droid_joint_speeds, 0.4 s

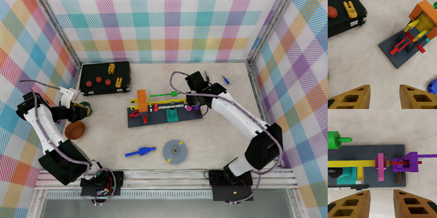R joints 32 87 77 -52 12 21, 335 -138 186, 50 6 -87, 13 -99 1, 23. L joints 40 77 73 -81 50 63, 258 355 239, 54 -54 -64, -51 -82 26, 29. Camera -163 1 960, 50 1 -87, -1 -100 -1

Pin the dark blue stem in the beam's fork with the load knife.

[-0.05, 0.11, 0.14, -0.03, -0.05, -0.01, 0.63, -0.07, -0.05, -0.04, 0.03, -0.07, -0.04, 0.55]
